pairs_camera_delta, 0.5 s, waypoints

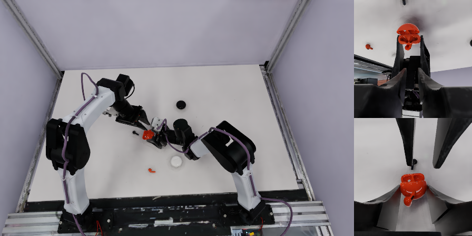R -120 77 968, -92 -14 35, 28 -88 38, 49. L -137 33 909, 32 55 77, 38 -82 42, 22. Camera 918, 0 -50 -86

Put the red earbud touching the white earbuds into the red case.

R: position x=+1 y=+3 z=+0 rotation rx=+0.5 ry=-0.1 rz=-1.0 grip=-42 | L: position x=+14 y=+26 z=+20 rotation rx=-2.1 ry=+0.3 rz=+1.3
